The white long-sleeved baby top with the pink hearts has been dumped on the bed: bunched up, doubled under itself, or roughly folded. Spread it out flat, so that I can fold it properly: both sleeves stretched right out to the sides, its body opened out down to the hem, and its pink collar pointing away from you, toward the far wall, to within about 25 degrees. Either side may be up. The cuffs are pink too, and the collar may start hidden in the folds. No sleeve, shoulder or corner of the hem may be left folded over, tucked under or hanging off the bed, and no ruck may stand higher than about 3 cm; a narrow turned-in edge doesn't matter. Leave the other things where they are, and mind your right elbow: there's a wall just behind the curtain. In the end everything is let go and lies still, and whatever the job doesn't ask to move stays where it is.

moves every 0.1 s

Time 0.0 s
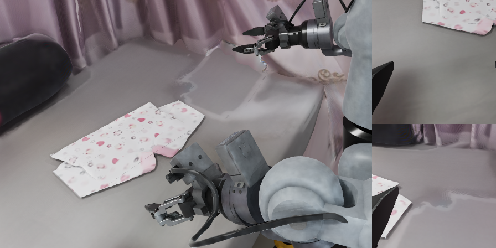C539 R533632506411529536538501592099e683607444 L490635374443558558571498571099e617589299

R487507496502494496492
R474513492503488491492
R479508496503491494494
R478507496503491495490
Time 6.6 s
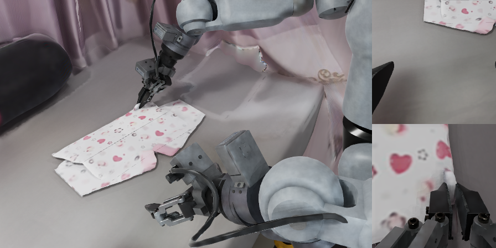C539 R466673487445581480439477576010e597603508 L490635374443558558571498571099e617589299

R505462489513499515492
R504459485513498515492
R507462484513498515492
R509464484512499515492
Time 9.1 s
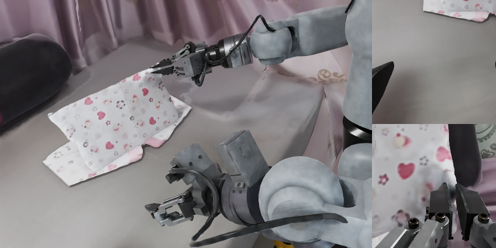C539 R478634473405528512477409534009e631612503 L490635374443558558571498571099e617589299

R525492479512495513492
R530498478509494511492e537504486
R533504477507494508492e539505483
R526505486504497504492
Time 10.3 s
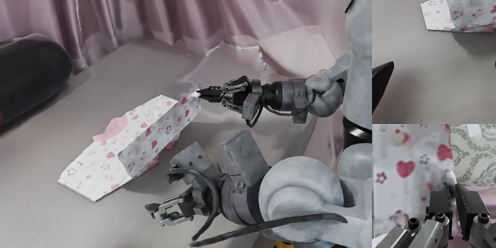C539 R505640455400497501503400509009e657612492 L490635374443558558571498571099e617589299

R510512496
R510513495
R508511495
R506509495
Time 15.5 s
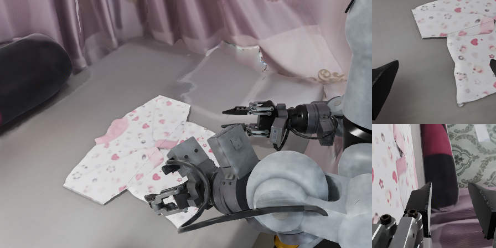C539 R521655449400499498501401514038e667611485 L489638381448559561576499565090e610591296

R495500505495502498500 L497508524499507499500e467501482
R495499506495502499505 L496508523499507500489e465498482
R494501507494503498505 L497512529498509499490
R494501508494503498500 L495513534498510499492
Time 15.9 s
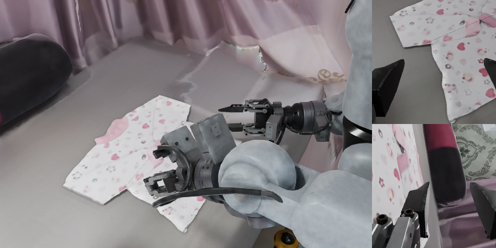C539 R519655451400502501498402521041e667612484 L488641391455561565582500557081e596593291

R496499505496502499500 L496509522499506500500
R495500506496502499500 L497509522499507500490e461498490
R494501507494502498500 L496512529498509499490e448497489
R493501508493503498500 L494513534497510499493
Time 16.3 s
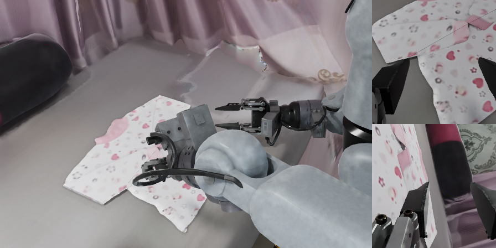C539 R517656453400505504496404529042e667612483 L486645404464563569589500546070e577594288

R495499506496502499500 L496510522498506499500
R495499506496502499500 L496509522499507500490e462499500
R494501508494503498500 L496512529498509500490e451498502
R493500508493503498500 L494513533497510500493
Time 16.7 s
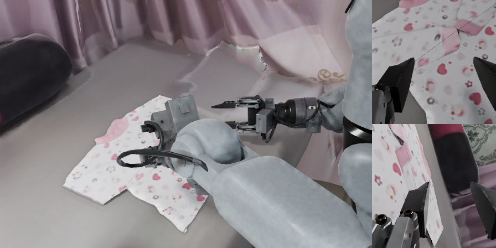C539 R515657455401508507495407537042e666613482 L485649415473564571594501535061e560596289

R495499505495502499500 L496509522498507499500
R495500506496502499506 L495509522499507500489
R494501507494503498506 L495512528498508500489e460503515
R493500508493503497505 L494513533498509499492e455504520
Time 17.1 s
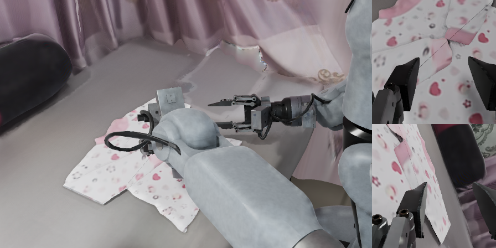C539 R513658457401511510494410543046e666614481 L484652425480566573597501526051e547599294

R495498506496502499500 L494508521498507500500
R495499507496502499500 L494509522498507500490
R494501508494503498500 L496512529498509499490
R493500509494503498500 L494512532498509499493e467507528
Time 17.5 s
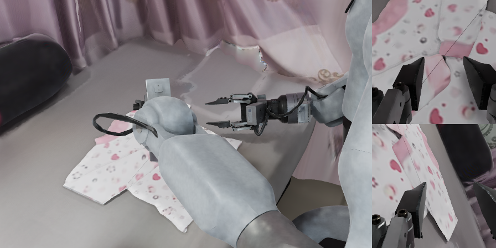C539 R511658459402516512492414551048e665615480 L482656437491568573599501512041e534602304

R494498507496502499500 L493510521498505500500e474500519
R495498506497502499505 L495508518498505500490
R495499506497502499505 L498508518499506499490
R495499506497502500500 L496506517499505499493
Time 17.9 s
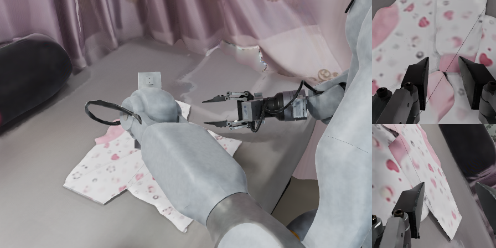C539 R510659461403519513492417555052e665615479 L481659444496569572600500505032e526603311

R496499506497501500500 L496506512499503500500
R497499504 L497505511499503500500
R497499504499501500500 L499505509e487494507
R497499504 L498503507500502500500e487492504
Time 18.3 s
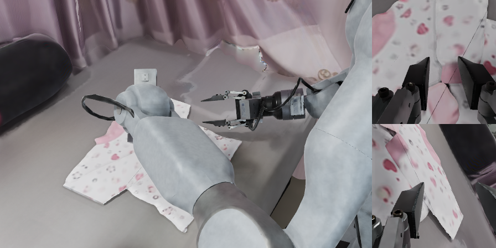C539 R509659462403519514492419558053e664616479 L481661450500570571600500500031e522603316

R497499503499501500500 L498503504
R498499504499501499500 L498503505499502500500
R498499504 L499503506
R498498504499501500500 L499502506
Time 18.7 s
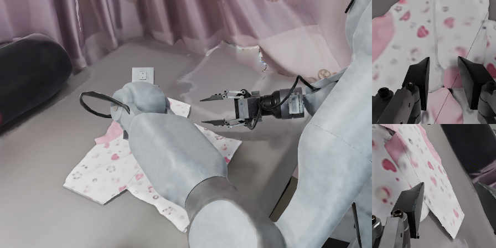C539 R509659462403521514491420559053e664616478 L480662452501570571600500498031e519602318

R498499503 L499502503e493495502
R498499502 L500501502e494494501
R499499502
R499499502
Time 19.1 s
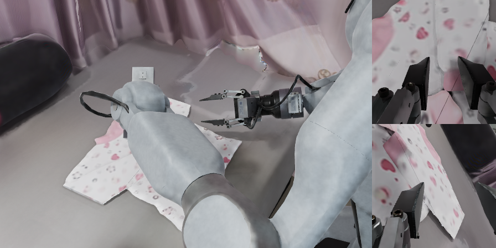C539 R508659463403521515492420559053e664616478 L480662452502570571600500498031e518601318

R499499502
hold
hold
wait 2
L500510507
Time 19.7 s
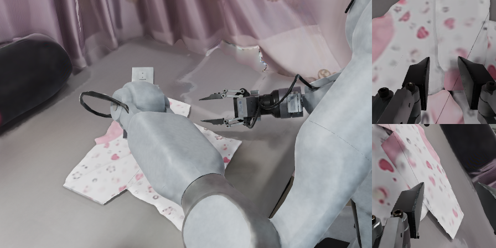C539 R508659463403521515492420559053e664616478 L480662452501571571600500498031e518601318

L500519513500501500500
L502518512
L499515509
L498513509
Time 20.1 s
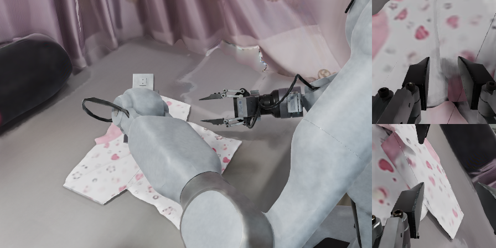C539 R508659463403521515492420559053e664616478 L479669457502571571600500497031e517604323

L501512509e495501508
L500510506e494499506
L500507505
L500506505
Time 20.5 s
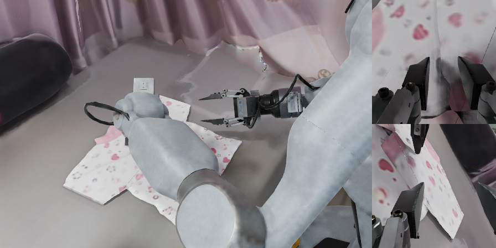C539 R508659463403521515492420559053e664616478 L479672459502571571600500497031e516604326

L501503504
L500504502
L500505501
L501507501
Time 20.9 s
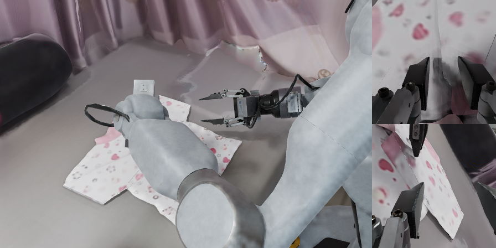C539 R508659463403521515492420559053e664616478 L479674460502571571600500497031e516605327

L502506501e496497501
L502504501500500500469e496496500
L501502499499500500469
L499502499499500500480
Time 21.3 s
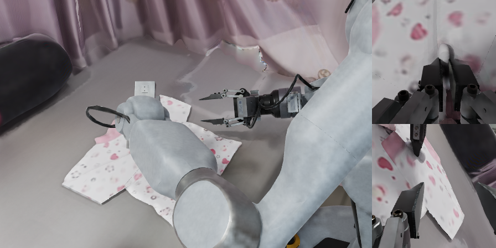C539 R508659463403521515492420559053e664616478 L480675460502570571600500497010e515604327

L500502499500500500491
L500501499500500500491
L501501499500500500491
hold
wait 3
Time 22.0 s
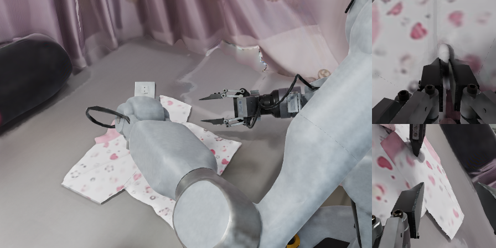C539 R508659463403521515492420559053e664616478 L480675460502570571600500497010e515604327

L500488501492503501491
L501476503484505502491
L500465508482506504491
L504463513483507504491
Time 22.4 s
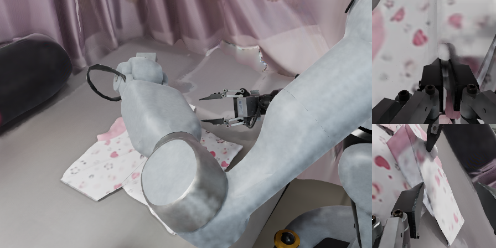C539 R508659463403521515492420559053e664616478 L481669461505581558600500493009e504595333

L498471505482505507491e430377547
L495476501483502508492e451384556
L496477502484502510492e471397561
L496478504486502510492
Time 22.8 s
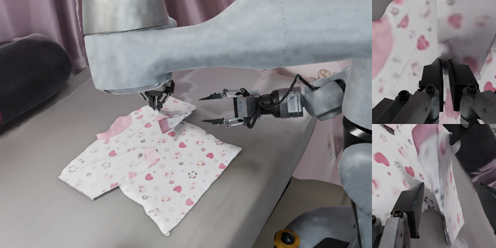C539 R508659463403521515492420559053e664616478 L482658464498593537599506488009e484550356

L501481507487502508492
L501481508487501507492e511432564
L497487506493501505492e510457540
L493494502498501503492
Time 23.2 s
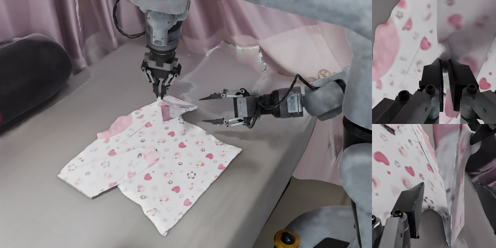C539 R508659463403521515492420559053e664616478 L483653467492597524598512485009e486529375

L495501497
hold
L499498501
hold
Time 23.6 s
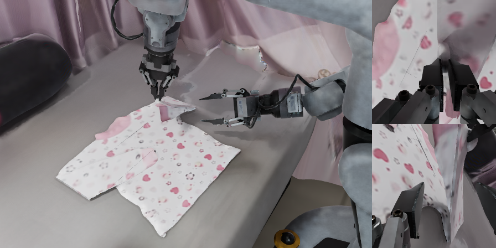C539 R508659463403521515492420559053e664616478 L482653466492597524598512486009e486529375

hold
hold
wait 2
R485500501500501501500
R470501502501503502500
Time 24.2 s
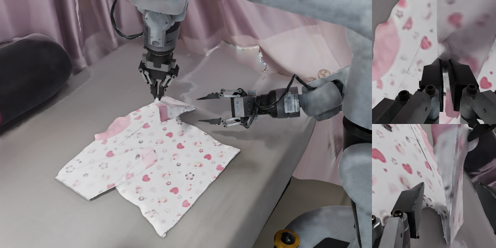C539 R505659464403520516493420559053e661618477 L482653466492597524598512485009e486529375

R462500501502504502500
R475502499
R478503501500502501500
R475506504500503501500
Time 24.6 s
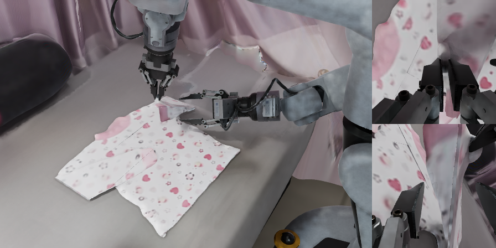C539 R493659465404518520497419558053e651623473 L482653466492597524598512485009e486529375

R471504505500504502500
R473505507501505501500
R475506507500505501500
R476505507500504501500
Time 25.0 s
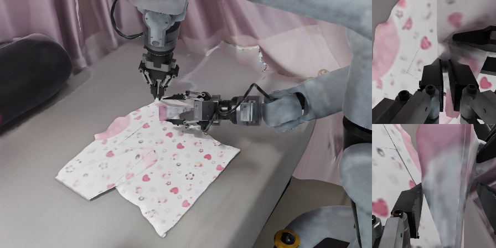C539 R483661467405516526502419558053e641627468 L482652466492597524598512486009e486529375

R485504505
R500498502 L502501500
R510494501e507497510 L502501500
R513491500e510496512
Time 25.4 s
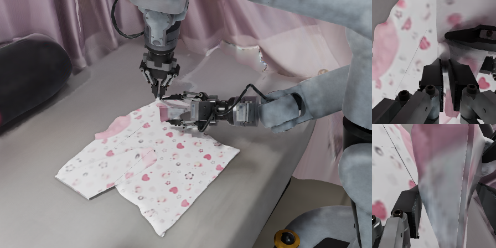C539 R483661468405517528503419558053e640627469 L483652466492597524598512485009e486529375

R511490499 L498501499
R507492498
R507495497500500501494
R507495498500500501494
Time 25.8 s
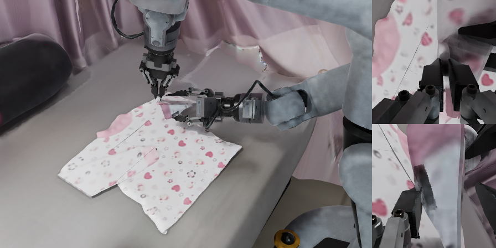C539 R486658468405516528503419558050e643626471 L482652466492597524598512485009e486529375

R507495498500500501495
R505495499
R504495499500500500495
R504494500500500500495
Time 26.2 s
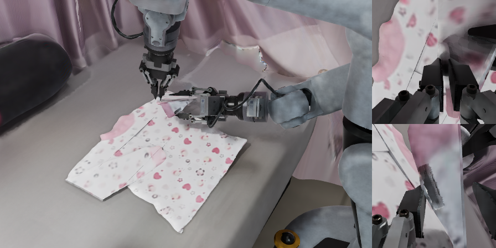C539 R488657468405516528503419558046e645625471 L482653466492597524598512485009e486529375

R503495500
R501497500
hold
hold
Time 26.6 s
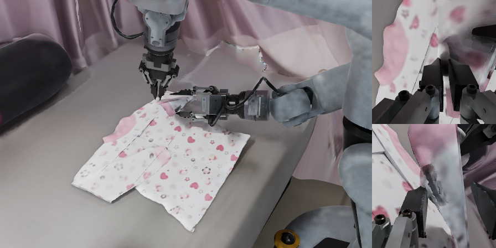C539 R489656468405516528503419558043e646625472 L482653466492597524598512485009e486529375

hold
R500499500500500500505 L501500500500500500529
R500499500500500500505 L500500500500500500529
L501500500500500500524
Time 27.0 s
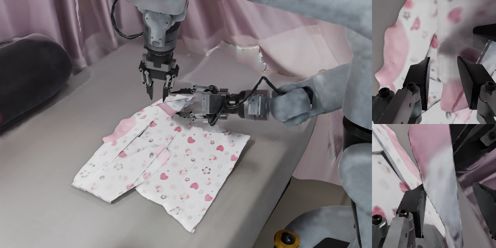C539 R489656468405516528504419558047e646625472 L482653466492597524598512485033e486529375

L501500500500500500508
hold
hold
hold
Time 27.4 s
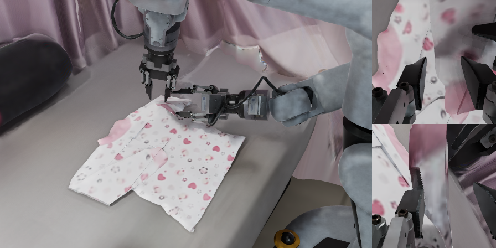C539 R489656468405516528504419558048e646625472 L482653466492597524598512485037e486529375

hold
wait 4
L491494490
L482489479
L475486474
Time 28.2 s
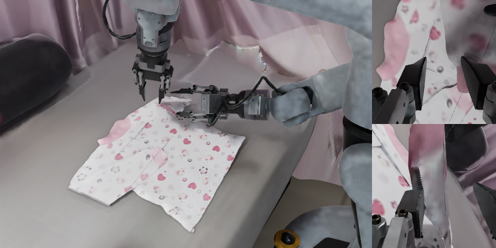C539 R489656468405516528504419558048e646625472 L478650461492597524598512486037e486526369

R505491508492501502500 L486490474505498507500e503478475
R509482516484502504500 L494493473510496514500e504481469
R511476523481503505500 L508499468510497515500
R511475523481503505500 L512501469510498514500
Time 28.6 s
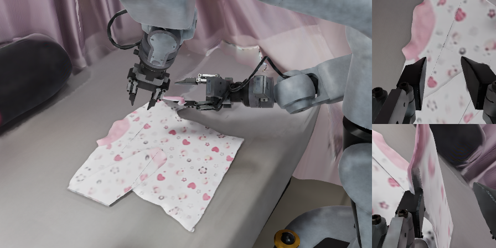C539 R492651474405518527508434574048e652623472 L472647450471589536594533495037e487522357

R511479524481505504500 L513502472510498514500e500506476
R511483524481506503500 L513504472510497514500e499511483
R512485524481506502500 L513505473510497514500
R512485525481507502500 L513507473509497514500
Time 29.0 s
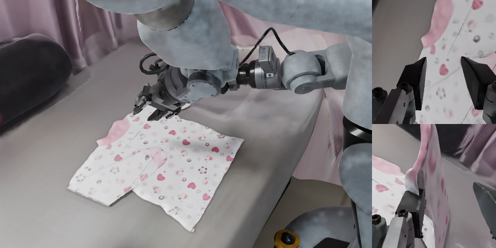C539 R497646482407522528515454588048e657622470 L474646441452575546585552505037e486527349

R513488527482508503500 L513510475509497513505
R513492527482508504500 L512511476509497512505
R514496528482509504495 L511513476508497511507
R514497530483510505495 L511514478508497511505e500549492
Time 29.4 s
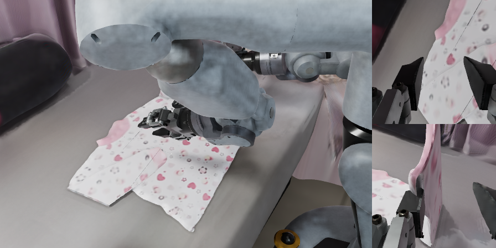C539 R502644493409526532527479594047e661621465 L477648432436557553573566517043e484541347

R514500529483510505500 L510515478508496512506e503556489
R515504530482509504500 L507515477508496513500
R515508530482509504500 L507514479509496513506
R515510531483509504500 L507515479508496513500e528566454
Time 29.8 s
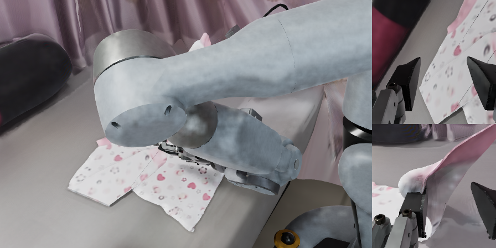C539 R509646505412530536540509591043e664621458 L481653424424533556556577531050e489566341

R514515529482509504500e502499496 L505516477508496513506
R514518529482509504500e501499501 L502516473508495513500
R513522526483508502500 L500511483504496507500e536536463
R512524524482508501500 L498508491500497502500e520515479
